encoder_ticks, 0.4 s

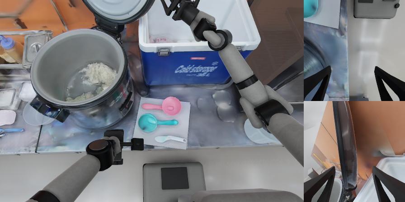R joints -40 0 -24 -80 61 16 -5, 676 102 481, 72 68 12, 63 -57 -52, 66. L joints -85 93 -115 -126 -4 23 -44, 202 311 181, 0 1 -100, -100 0 0, 79. Camera 94 183 900, 40 -2 -92, -4 -100 1
1598,2047,1779,1141,2744,2232,1995,66,1078,3110,739,611,1998,2307,1546,79

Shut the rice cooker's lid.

1490,1905,1827,1395,2659,2180,1895,57,1078,3110,739,611,1998,2307,1546,80
